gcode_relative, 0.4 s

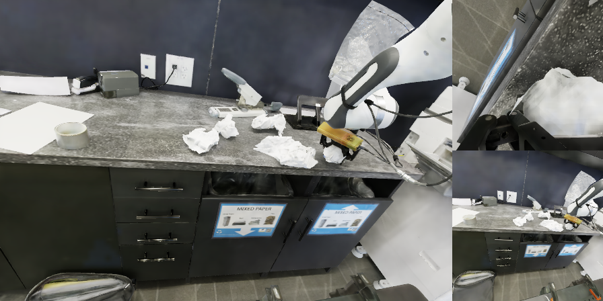R 637 -276 20, 12 -22 -97, 86 52 -1, 68. Camera 34 353 432, 80 -25 -54, -18 -97 18

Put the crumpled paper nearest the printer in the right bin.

G91 G1 X0.1 Y-0.3 Z21.4 A0.0 B0.0 C0.0 S28.3
